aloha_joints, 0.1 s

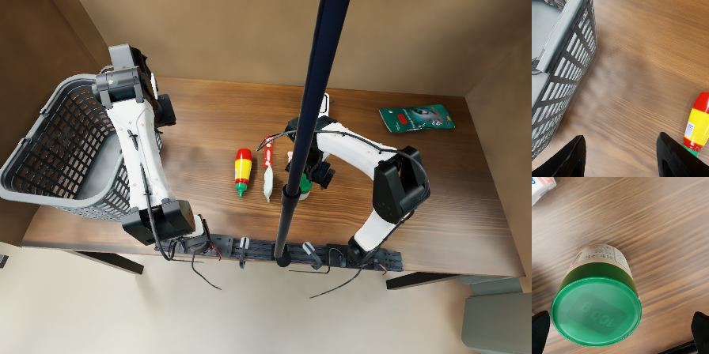R joints 39 97 71 -70 2 64, 222 -83 108, -4 -8 -100, -42 -90 9, 99. L joints 22 75 98 -86 -1 -2, 245 352 327, 42 18 -89, 40 -92 0, 46. Camera -188 46 881, 47 2 -88, 8 -100 2
[0.381, 1.308, 1.705, -1.500, -0.019, -0.039, 0.45, 0.673, 1.685, 1.246, -1.218, 0.041, 1.115, 0.96]

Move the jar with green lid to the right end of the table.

[0.381, 1.308, 1.705, -1.500, -0.019, -0.039, 0.45, 0.703, 1.650, 1.239, -1.182, -0.003, 1.038, 0.96]
